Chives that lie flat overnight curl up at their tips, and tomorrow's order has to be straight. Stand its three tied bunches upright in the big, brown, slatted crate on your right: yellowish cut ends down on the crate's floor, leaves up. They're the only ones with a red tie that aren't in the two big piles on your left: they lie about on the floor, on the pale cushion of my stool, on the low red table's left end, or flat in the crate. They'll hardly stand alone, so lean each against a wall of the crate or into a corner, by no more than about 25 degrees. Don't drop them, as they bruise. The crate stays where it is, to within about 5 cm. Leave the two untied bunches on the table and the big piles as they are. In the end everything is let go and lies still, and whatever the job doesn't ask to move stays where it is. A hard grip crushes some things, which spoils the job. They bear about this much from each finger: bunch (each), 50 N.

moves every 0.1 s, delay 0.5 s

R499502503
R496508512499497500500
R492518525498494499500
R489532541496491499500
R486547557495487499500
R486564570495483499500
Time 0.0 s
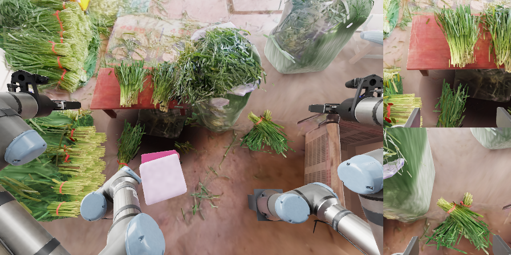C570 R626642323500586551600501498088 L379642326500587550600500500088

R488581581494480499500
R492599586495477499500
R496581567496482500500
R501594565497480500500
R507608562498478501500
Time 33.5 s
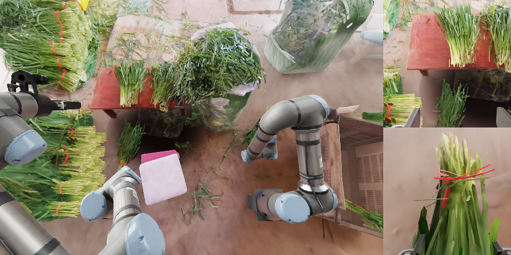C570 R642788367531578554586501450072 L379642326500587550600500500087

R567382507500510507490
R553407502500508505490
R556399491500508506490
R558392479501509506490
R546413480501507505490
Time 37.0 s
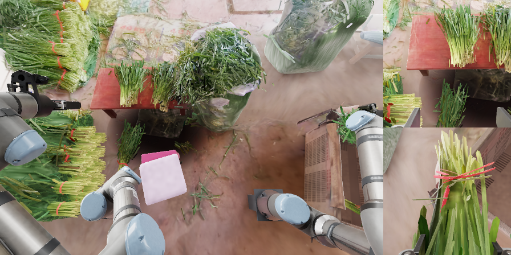C570 R715686324508594533518531407072 L379642326500587550600500500087

R548527460500531528490
R528517475500519517490
R514510487500510509490
R506506494500505505490
R503504497500502502490
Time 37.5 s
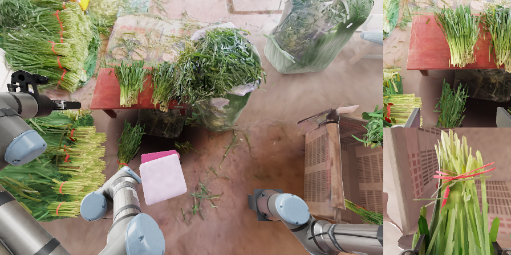C570 R738699310480592533459522412072 L379642326500587550600500500087

R501503499
R500503500
hold
hold
hold
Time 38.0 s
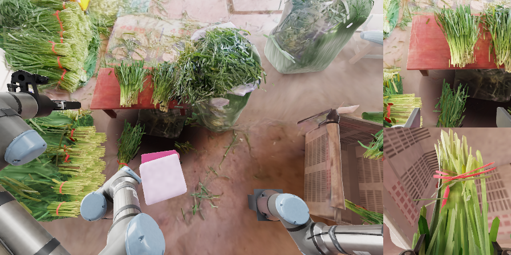C570 R746703303472589537442515420072 L379642326500587550600500500087

R499512506500499503490
R498540519500499509490
R494580536500499517490
R488618550500500525490
R488603543500500522490
R481618545500501525490
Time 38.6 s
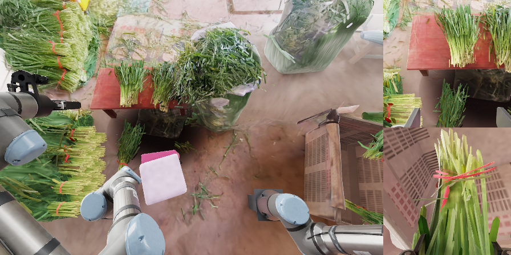C570 R746704304471588537442514420072 L379642326500587550600500500087

R476616540499501524490
R476603534499501521490
R481575524499501516490
R488547515500501510490
R493524508500500505490
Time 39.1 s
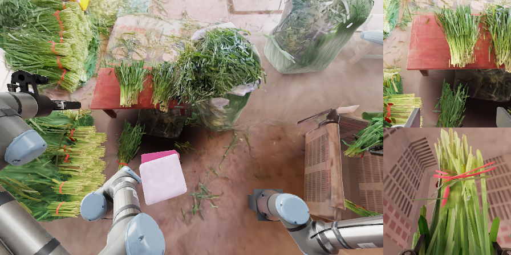C570 R743733316453580537440502420072 L379642326500587550600500500087

R497511504
R499504502
R500501502
hold
hold
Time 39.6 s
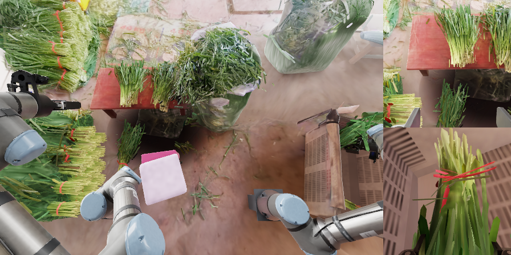C570 R737755322441572536440492420072 L379642326500587550600500500087

hold
hold
hold
hold
R500503501
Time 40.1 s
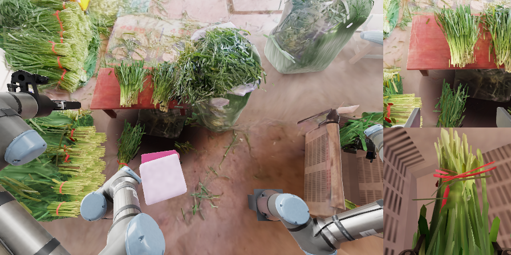C570 R737756323441572536441492420072 L379642326500587550600500500087

R499507503500501501490
R499509504
R499511505
R499511505
R499511505500501501490
R499510504
R499510504
R499509504
R499508504500501501490
R499507503
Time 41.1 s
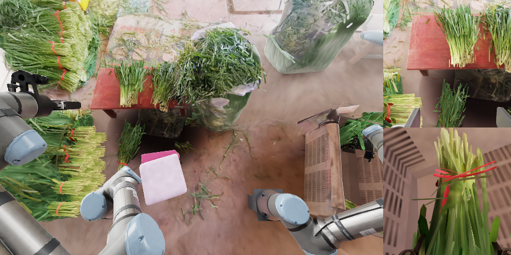C570 R737758324440571537440491420072 L379642326500587550600500500087

R499507503
R500506503
R500506502
R500505502
R500505502500501500490
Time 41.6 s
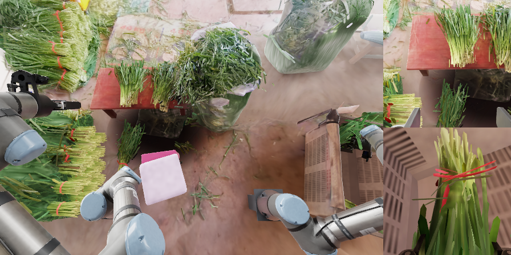C570 R737761325440571537440491421072 L379642326500587550600500500087

R499505502
R499505502
R499505502
R499505501
R499505501
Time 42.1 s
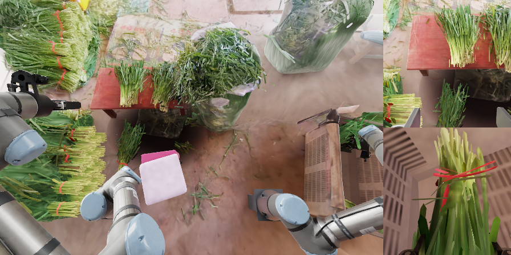C570 R737762326440571537439490421072 L379642326500587550600500500087

R499505501500501501490
R499505502
R499505502
R499505501
R499504501
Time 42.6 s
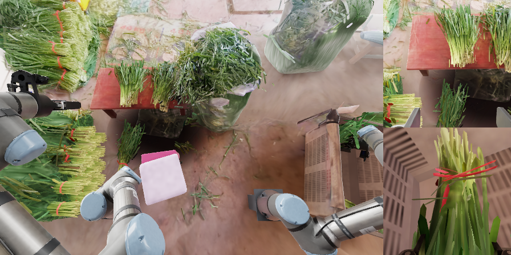C570 R737763327441571538439491421072 L379642326500587550600500500087

R499503501
R499503501
R499503500
R499502500
R499502500
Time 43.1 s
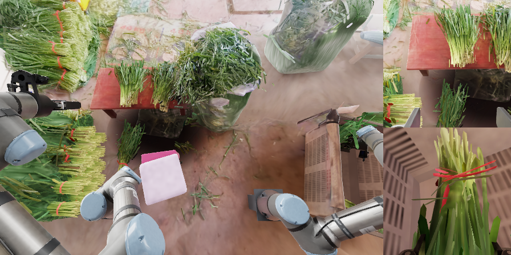C570 R736764327440571538438490422072 L379642326500587550600500500087

R499502500
R499502500
R499502500
R499502500
R499502500
R499502500
R499502500
R499502500500500500516
R499502500500500500516
R499502500500500500516
R499502500500500500516
R499502500500500500513
R499502499
R499502499
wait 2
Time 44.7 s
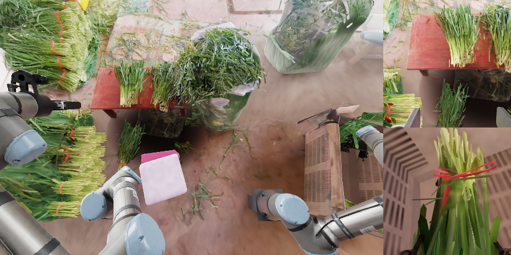C570 R737764327441571539438491422088 L379642326500587550600500500087

hold
hold
hold
R503504498
R505508495
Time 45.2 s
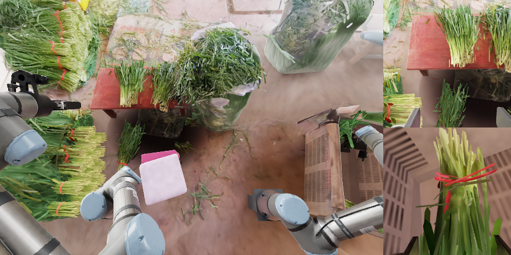C570 R736765327440571538438491422088 L379642326500587550600500500087

R505508495
R509508493
R510507491
R510506491
R511503490
R511501491
R511500491
R510499492
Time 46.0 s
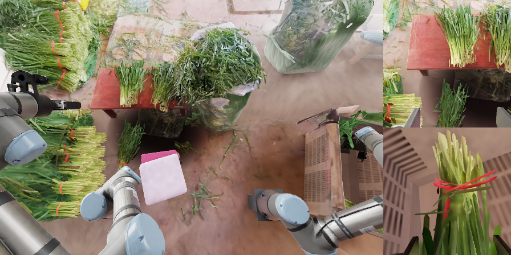C570 R738767325440570538438490422088 L379642326500587550600500500087

R509498492
R509498493
R508497494
R508497494
R507497495
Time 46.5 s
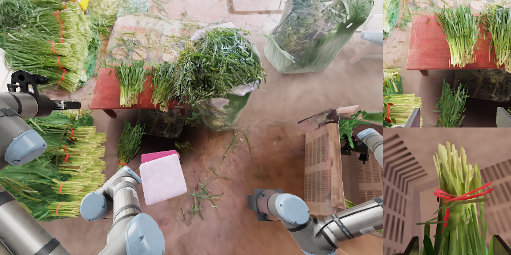C570 R741768323440570538438490422088 L379642326500587550600500500087

R506498495
R505498496
R505498497
R505498497
R505497497
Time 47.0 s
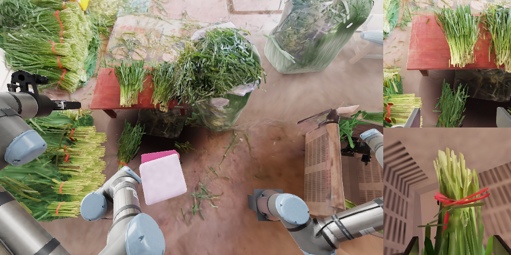C570 R743767321440570538438490422088 L379642326500587550600500500087

R504497497
R504497497
R504498497
R504497497
R504497497
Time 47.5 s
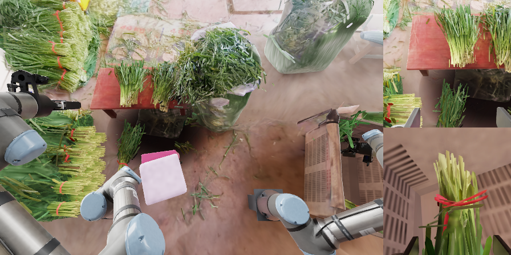C570 R744767320440570538438490422088 L379642326500587550600500500087

R504498498
R504498498
R504498498
R504498498
R503498498
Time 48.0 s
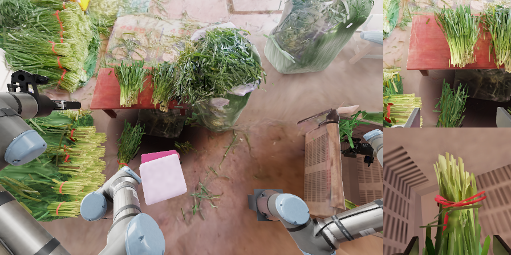C570 R745766319440570538438490422088 L379642326500587550600500500087

R502498498
R502499499
R502499499
R502499500
hold
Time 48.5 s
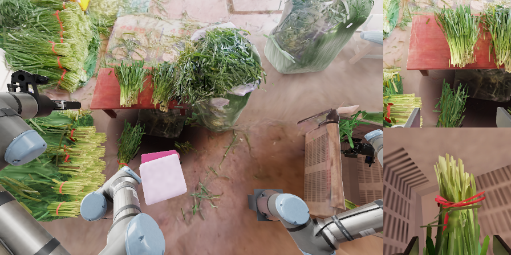C570 R745766319440570538438490422088 L379642326500587550600500500087

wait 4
L500501500
L498503502499502501500
L496508504499504502500
L492513506498507504500
L490520509497511505500
L487526511495514507500
L484532513494517508500
L482538515493521510500
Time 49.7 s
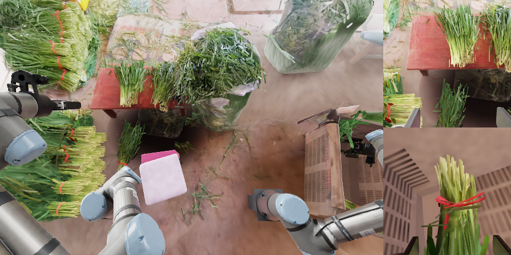C570 R746765319440571538438491422088 L379643326500587550600501499087

L481544517492524511500
L480551518492527512500
L480557518491530512500
L480562518490533513500
L481568518490535513500
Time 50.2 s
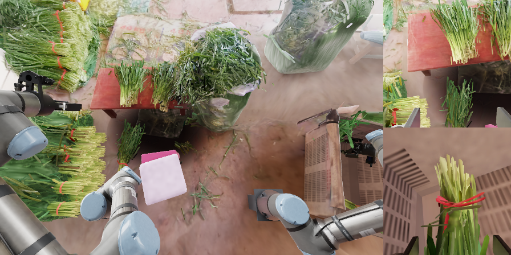C570 R746765319440571538438491422088 L375651329500589545598508483087

L483573517489538513500
L485577516489540513500
L487582514488543513500
L489585511488545512500
L492588508487547512500
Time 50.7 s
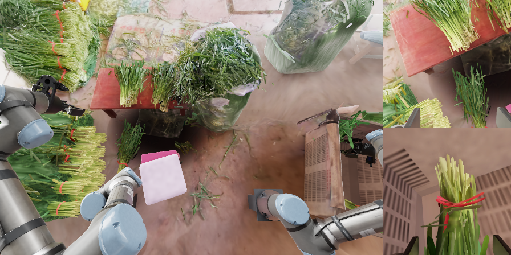C570 R746766319440571538438491422088 L368668335501593536586517452087

L495591505487548511500
L498592501487549510500
L501593497486551509500
L504594493486552508500
L506593489486553507500
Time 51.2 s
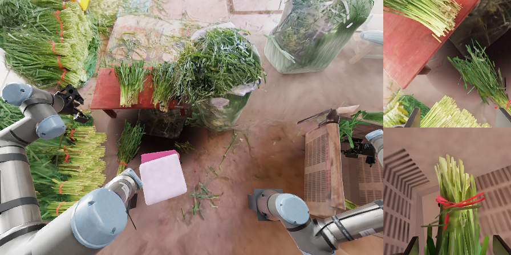C570 R746766319440571538438491422088 L364692339502597523554519418087

L509592485486553506500
L511590481486553505500
L513587476485553504500
L515584473485552502500
L516580469485552501500
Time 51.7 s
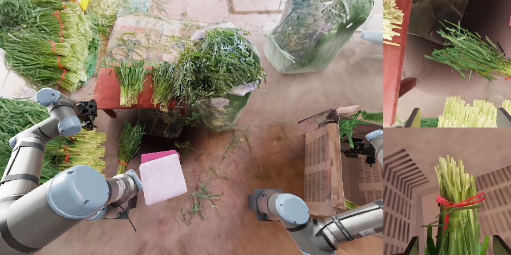C570 R746766319440571538438491422088 L364720338501600508503508400087

L517576467485551500500
L517571464485549499500
L517566462485548498500
L517561461486546497500
L516556461486544496500
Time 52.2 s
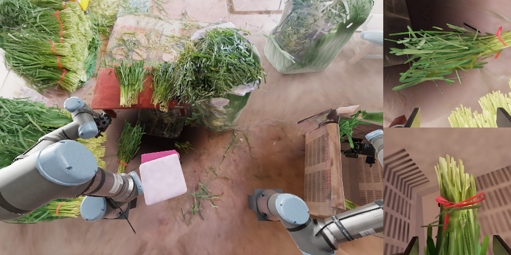C570 R746766319440571538438491422088 L368746332497600493450493414087

L516551461486542496500
L515546461487539496500
L514541463488537495500
L513536464488534495500
L511532467489530495500
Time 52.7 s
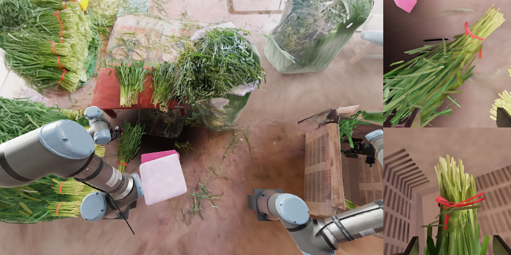C570 R746766319440571538438491422088 L373766321493598481415484450087

L510527470490527496500
L508522474491523496500
L507518478493519497500
L506514482494515497500
L504510487496511498500
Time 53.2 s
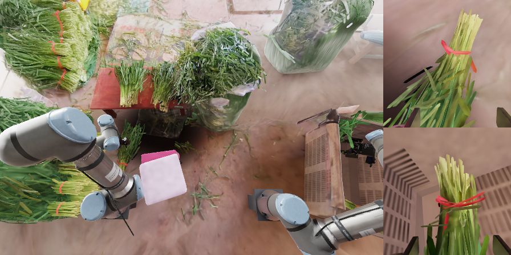C570 R746766319440571538438491422088 L377777311489596473403484484087

L503506491497507499500
L502504495499504499500
L501502497
hold
hold
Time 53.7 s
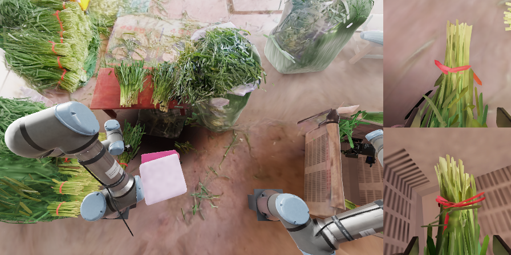C570 R746766319440571538438491422088 L379783304486594468401487505087

hold
hold
hold
hold
L499506500498500501500
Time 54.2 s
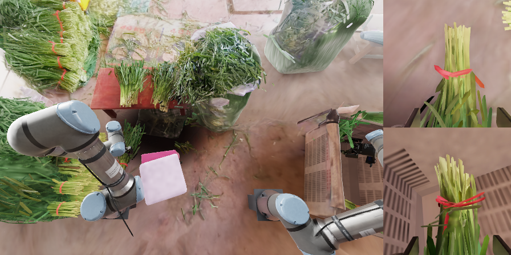C570 R746766319440571538438491422088 L379784303486593467401488509087

L498511499496500501500
L497517498495500501500
L497516499495500501500
L497518499495500501500
L497520499495500501500
L497521499495500501500
L497519499496500501500
L497520500496500501500
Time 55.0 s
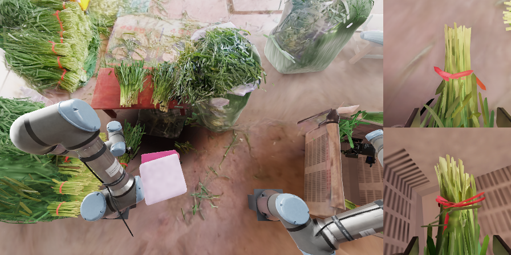C570 R746766319440571538438491422088 L379787302485592464401488509087

L497520501496500501500
L497522502496500500500
L497519502496500500500
L498519505497500500500
L498518509497500500500
